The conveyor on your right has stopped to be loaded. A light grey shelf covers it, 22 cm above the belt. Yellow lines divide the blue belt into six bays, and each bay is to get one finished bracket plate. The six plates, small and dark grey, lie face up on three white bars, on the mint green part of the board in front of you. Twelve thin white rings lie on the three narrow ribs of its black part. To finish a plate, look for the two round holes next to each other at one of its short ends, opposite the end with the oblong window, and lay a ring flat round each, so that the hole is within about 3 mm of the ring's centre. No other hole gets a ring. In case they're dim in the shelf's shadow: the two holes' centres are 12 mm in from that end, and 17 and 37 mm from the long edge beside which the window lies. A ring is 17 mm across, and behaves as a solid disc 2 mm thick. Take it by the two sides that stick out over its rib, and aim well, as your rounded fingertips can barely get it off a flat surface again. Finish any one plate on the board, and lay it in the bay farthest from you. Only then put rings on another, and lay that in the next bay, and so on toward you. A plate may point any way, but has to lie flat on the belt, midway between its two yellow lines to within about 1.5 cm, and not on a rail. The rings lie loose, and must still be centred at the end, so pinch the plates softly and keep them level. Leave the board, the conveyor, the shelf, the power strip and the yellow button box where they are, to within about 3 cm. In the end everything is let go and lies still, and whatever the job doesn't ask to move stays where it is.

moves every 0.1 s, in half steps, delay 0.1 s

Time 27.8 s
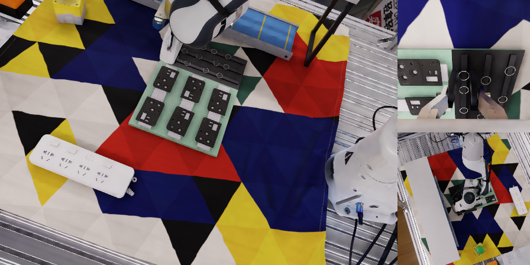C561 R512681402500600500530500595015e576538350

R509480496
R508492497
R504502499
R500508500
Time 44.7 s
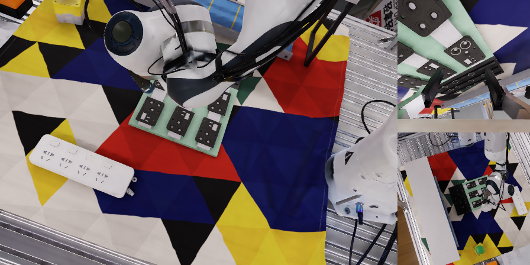C561 R509673382530583547435482574065e570537330

R486520511516426455500
R487518510513436460500
R492518509509452468500
R495518506506464475500
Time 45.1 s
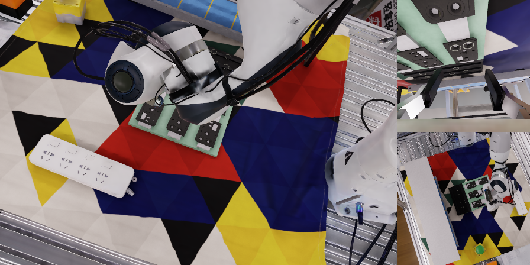C561 R508673384526571566411491544065e567539326

R499520506503474480500
R501520502501480484500
R502520499499488488500
R502522496498492491500
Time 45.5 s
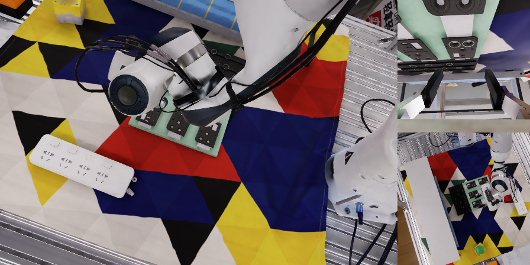C561 R507673385523567571406497533065e566539325

R502522496497494492500
R502522496497494492500
R502520496496494495500
R499516496
